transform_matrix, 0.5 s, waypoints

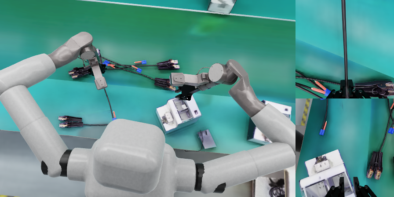R 339 -150 217, -6 50 -86, 99 12 1, 17. L 444 235 90, -5 -2 -100, -44 90 1, 5. Camera -16 -40 1217, 31 2 -95, 10 -99 1
right matrix: -0.110 0.992 -0.056 0.339 0.857 0.123 0.500 -0.150 0.503 0.007 -0.864 0.217; gripper: 0.017
left matrix: -0.895 -0.443 -0.053 0.444 -0.443 0.896 -0.019 0.235 0.056 0.006 -0.998 0.090; gripper: 0.005

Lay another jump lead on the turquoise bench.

right matrix: -0.110 0.992 -0.056 0.340 0.857 0.123 0.500 -0.150 0.503 0.007 -0.864 0.217; gripper: 0.018
left matrix: -0.988 0.151 -0.042 0.388 0.151 0.988 0.016 0.209 0.044 0.009 -0.999 0.087; gripper: 0.000
